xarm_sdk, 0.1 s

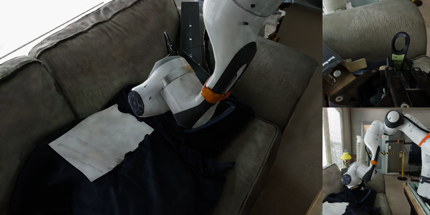R 537 -185 221, -6 -93 -37, -98 13 -18, 18. Camera 213 398 818, 46 -48 -74, -72 -69 0
arm.set_servo_cartesian([537.2, -185.5, 221.4, -154.8, -65.6, -120.9])
arm.set_gripper_position(173)

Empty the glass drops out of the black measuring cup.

arm.set_servo_cartesian([553.9, -172.3, 207.7, -139.4, -71.6, -134.8])
arm.set_gripper_position(1)
